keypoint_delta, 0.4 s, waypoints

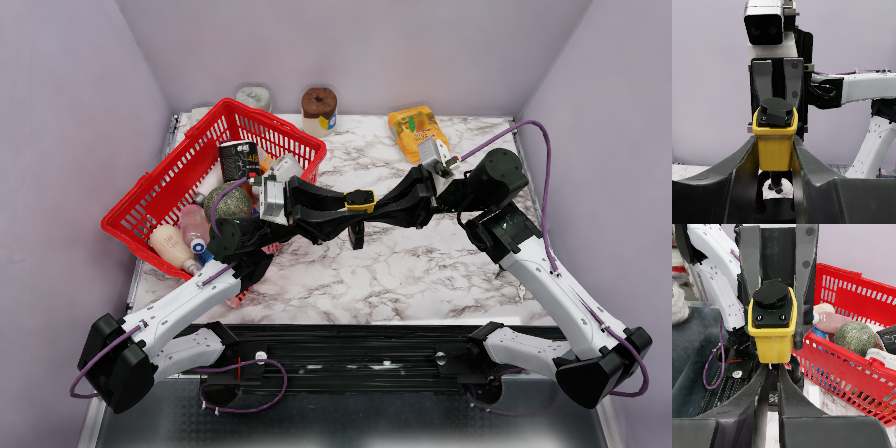R 71 562 327, -99 -6 -11, -11 0 99, 7. L 44 539 323, 85 -53 9, 11 1 -99, 25. Camera 973, 2 88 47, 100 -2 0

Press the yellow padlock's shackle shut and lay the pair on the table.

R498498498501500504502500489 L497488496499496472494491518
